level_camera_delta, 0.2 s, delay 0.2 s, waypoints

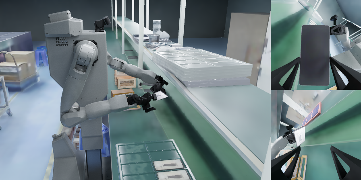R 129 694 1612, 69 39 61, 19 72 -67, 89. L 187 718 1840, -13 29 -95, -78 -61 -8, 85. Camera 882, 0 34 94, 100 0 0

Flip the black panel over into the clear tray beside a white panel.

R499496530516494508499 L476490488485476524490
